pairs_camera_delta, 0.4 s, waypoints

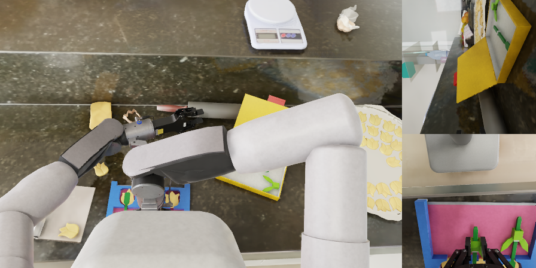R -121 223 817, -9 56 82, -100 -4 -8, 15. L -8 -50 959, 93 -25 28, -9 56 82, 29. Camera 846, 9 -56 -82

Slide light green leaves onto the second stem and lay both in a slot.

R: position x=-13 y=+3 z=-2 rotation rx=-0.1 ry=+0.2 rz=+0.3 grip=-15 | L: position x=+0 y=+0 z=+0 rotation rx=-0.1 ry=+0.1 rz=+0.0 grip=+1
